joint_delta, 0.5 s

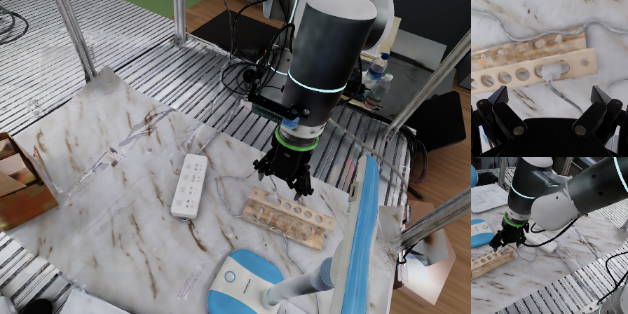R joints 20 -11 14 130 -3 58 41, 466 193 117, 8 9 -99, -7 -99 -9, 96. Camera 850 205 692, -57 -22 -79, -49 86 12

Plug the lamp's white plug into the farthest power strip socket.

R500457497441485446432471
